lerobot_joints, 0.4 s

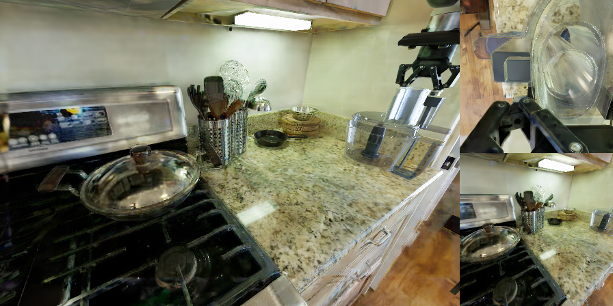R joints 29 3 -63 -120 4 121 54, 456 -299 248, -1 2 -100, 100 0 -1, 65. Camera 199 507 365, 78 -42 -46, -47 -88 0
{"j1.pos": 28.6, "j2.pos": 3.1, "j3.pos": -62.8, "j4.pos": -119.7, "j5.pos": 3.5, "j6.pos": 120.5, "j7.pos": 53.5, "grip.pos": 73}

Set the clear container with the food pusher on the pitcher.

{"j1.pos": 28.3, "j2.pos": 4.3, "j3.pos": -62.9, "j4.pos": -118.0, "j5.pos": 4.5, "j6.pos": 120.1, "j7.pos": 53.2, "grip.pos": 28}
